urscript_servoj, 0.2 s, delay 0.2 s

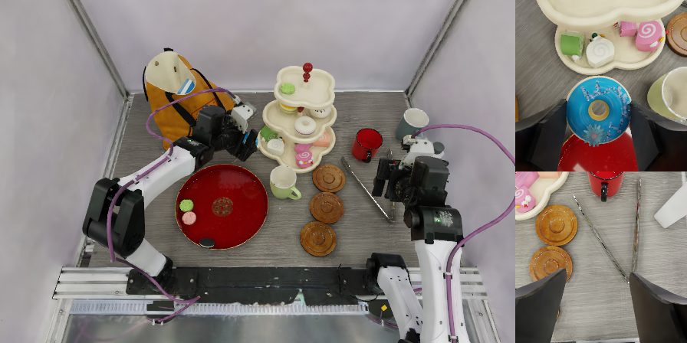R joints -6 38 51 -49 0 0, 213 -320 233, 81 -7 -58, -8 -100 0, 67. L joints -27 91 64 -4 18 11, 383 58 178, 58 -65 -50, -74 -67 1, 61. Camera -176 13 961, 50 2 -87, 1 -100 -2
servoj([-0.0979, 0.6559, 0.8909, -0.8557, -0.0086, -0.0015]) # right
rq_move(58) # right
servoj([-0.4740, 1.5870, 1.1099, -0.0721, 0.3173, 0.1866]) # left
rq_move(74) # left

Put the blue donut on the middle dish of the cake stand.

rq_move(56) # right
servoj([-0.4131, 1.9234, 1.6014, -0.2254, 0.6356, 0.3306]) # left
rq_move(118) # left
